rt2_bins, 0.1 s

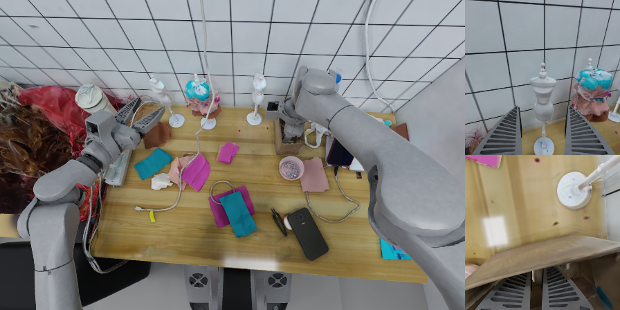R 494 -191 26, 5 -1 -100, 97 -24 5, 18. L 524 268 206, 87 -35 -34, -37 -93 0, 78. Base. Camera 142 -9 788, 34 3 -94, 0 -100 -3

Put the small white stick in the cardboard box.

0 128 127 128 128 128 128 213 128 128 128 128 128 128 84 128 128 128
